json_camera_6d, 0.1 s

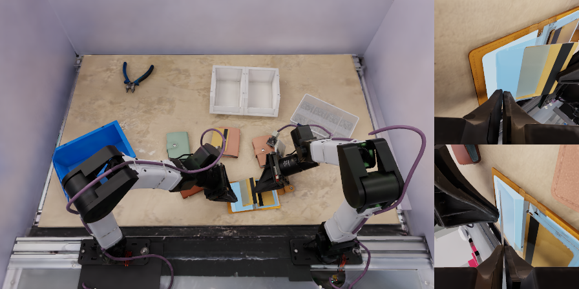R 126 132 969, -85 35 40, 52 38 77, 0. L 49 164 978, 65 29 70, 75 -41 -52, 0. Camera 959, 0 -48 -88
{"right": {"position": [0.126, 0.132, 0.969], "rotation": [-0.117, -0.857, 0.501, 0.518, 0.378, 0.767], "gripper": 0.000}, "left": {"position": [0.049, 0.164, 0.978], "rotation": [-0.135, -0.863, 0.486, 0.746, -0.412, -0.523], "gripper": 0.000}}

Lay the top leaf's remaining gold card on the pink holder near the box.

{"right": {"position": [0.157, 0.109, 0.941], "rotation": [-0.149, -0.863, 0.483, 0.524, 0.345, 0.779], "gripper": 0.000}, "left": {"position": [0.050, 0.164, 0.980], "rotation": [-0.136, -0.865, 0.482, 0.752, -0.407, -0.518], "gripper": 0.000}}
